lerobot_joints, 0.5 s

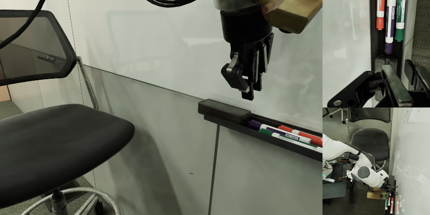R joints -37 11 11 -126 12 161 -115, 590 -283 211, 41 -9 -91, -89 19 -42, 29. Camera 155 -373 336, 76 54 -37, 58 -82 -1
{"j1.pos": -37.1, "j2.pos": 10.6, "j3.pos": 11.2, "j4.pos": -125.6, "j5.pos": 11.9, "j6.pos": 160.7, "j7.pos": -114.9, "grip.pos": 32}

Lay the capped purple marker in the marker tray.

{"j1.pos": -37.0, "j2.pos": 11.0, "j3.pos": 11.1, "j4.pos": -125.2, "j5.pos": 11.8, "j6.pos": 160.8, "j7.pos": -115.0, "grip.pos": 32}
